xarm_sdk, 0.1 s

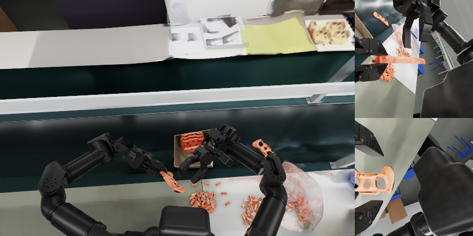R 263 -11 291, -74 53 -41, 2 62 78, 97. L 305 91 245, -32 -87 -38, -75 48 -45, 18. Camera 61 22 1287, 46 2 -89, 7 -100 1
right.set_servo_cartesian([263.2, -10.6, 290.8, 117.5, -28.1, -139.5])
right.set_gripper_position(768)
left.set_servo_cartesian([305.1, 90.6, 245.4, -129.8, -53.7, -166.7])
left.set_gripper_position(140)

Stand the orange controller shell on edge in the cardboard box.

right.set_servo_cartesian([283.9, -39.0, 278.8, 120.0, -32.1, -148.3])
right.set_gripper_position(773)
left.set_servo_cartesian([306.9, 88.2, 239.5, -132.9, -53.9, -161.2])
left.set_gripper_position(0)
